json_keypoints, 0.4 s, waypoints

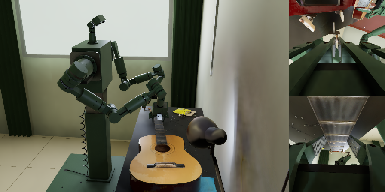R 432 -49 89, -9 64 -77, -99 -14 0, 61. L 316 153 106, -33 -83 -45, 18 -52 83, 6. Camera 522 -1773 891, -10 93 -34, 99 11 0
{"right": {"points": [442.1, -125.9, 180.7, 471.4, -43.7, 89.0, 391.6, -55.2, 88.6]}, "left": {"points": [356.2, 251.8, 160.2, 318.3, 145.7, 117.0, 313.7, 159.3, 95.3]}}

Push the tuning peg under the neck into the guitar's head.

{"right": {"points": [441.7, -126.5, 177.2, 465.8, -45.0, 85.3, 395.2, -55.2, 85.5]}, "left": {"points": [366.1, 255.3, 135.8, 327.7, 150.7, 90.0, 324.0, 161.3, 73.4]}}
